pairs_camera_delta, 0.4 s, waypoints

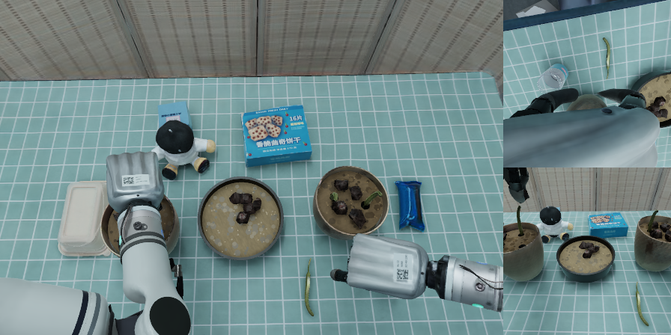R 187 184 627, 1 39 92, -99 -13 7, 26, tips 1 104 120, -9 130 143, -13 84 77, -31 89 70, -47 89 61. L -183 42 661, 1 26 97, -23 -94 25, 25, tips -2 94 123, 15 118 150, 17 85 87, 30 82 75, 47 84 65. Camera 861, -1 -39 -92

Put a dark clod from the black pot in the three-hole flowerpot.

R: position x=+0 y=+0 z=+0 rotation rx=+0.0 ry=+0.2 rz=-0.1 grip=+6 thumb thumb_x=+0 thumb_y=+1 thumb_z=-1 index index_x=+0 index_y=-1 index_z=+0 little little_x=+0 little_y=+0 little_z=+0 | L: position x=-51 y=+10 z=+16 rotation rx=+2.9 ry=-7.5 rz=-11.7 grip=-25 thumb thumb_x=+0 thumb_y=+0 thumb_z=+0
